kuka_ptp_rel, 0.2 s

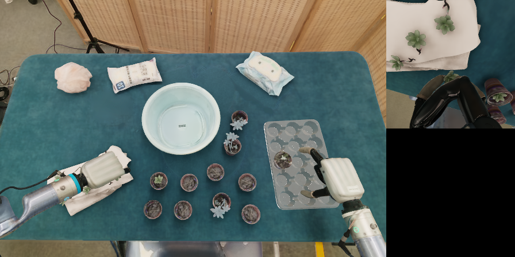R joints 12 -71 3 -100 -81 76 -7, 341 -325 156, 27 63 -72, 94 -1 34, 102, tips -24 72 137, -34 160 141, -29 81 87, -42 78 75, -55 82 61. L joints -47 -75 10 -68 112 53 -3, 383 226 63, -23 -9 -97, 42 -91 -1, 21, tips 27 94 113, 49 115 133, 46 76 89, 53 76 66, 69 76 56. Camera 209 -26 859, 37 0 -93, -6 -100 -2

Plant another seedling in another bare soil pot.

L: PTP_REL {A1 -1.15, A2 4.26, A3 -1.11, A4 -9.78, A5 -0.94, A6 -2.62, A7 4.91}
L: GRIP(17.7)
